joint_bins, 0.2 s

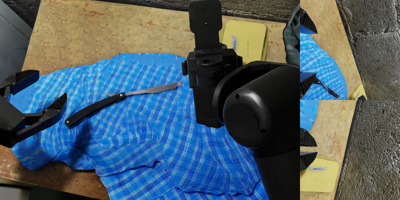R joints -17 -18 23 -111 -66 72 -48, 472 -84 72, 57 17 -80, 27 -96 -1, 9. L joints 42 27 6 -147 15 41 -8, 335 195 125, 76 -34 -55, -44 -90 -4, 70. Camera 178 -173 848, 21 23 -95, 22 -96 -18

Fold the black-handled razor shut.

130 129 151 119 132 120 124 4 107 150 114 133 131 157 114 146
